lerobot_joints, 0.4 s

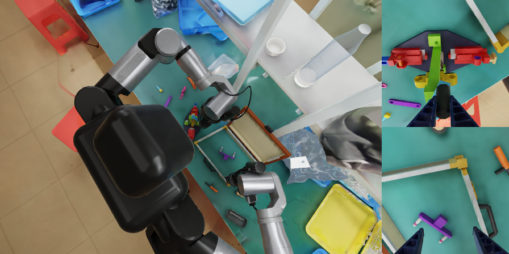R joints -56 -86 62 -129 -79 69 77, 271 -254 155, 0 0 -100, -96 29 0, 54. L joints -103 37 -94 -96 103 77 56, 296 61 171, -13 13 -98, -71 -71 0, 16. Camera 118 -109 1044, 13 19 -97, 81 -58 0
{"right_j1.pos": -56.3, "right_j2.pos": -85.6, "right_j3.pos": 62.2, "right_j4.pos": -128.5, "right_j5.pos": -79.3, "right_j6.pos": 69.4, "right_j7.pos": 77.1, "right_grip.pos": 52, "left_j1.pos": -102.8, "left_j2.pos": 36.9, "left_j3.pos": -94.3, "left_j4.pos": -95.7, "left_j5.pos": 103.0, "left_j6.pos": 77.4, "left_j7.pos": 55.6, "left_grip.pos": 16}

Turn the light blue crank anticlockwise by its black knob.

{"right_j1.pos": -56.3, "right_j2.pos": -85.6, "right_j3.pos": 62.2, "right_j4.pos": -128.5, "right_j5.pos": -79.3, "right_j6.pos": 69.4, "right_j7.pos": 77.1, "right_grip.pos": 52, "left_j1.pos": -101.9, "left_j2.pos": 39.0, "left_j3.pos": -94.5, "left_j4.pos": -93.2, "left_j5.pos": 103.0, "left_j6.pos": 77.9, "left_j7.pos": 59.9, "left_grip.pos": 12}
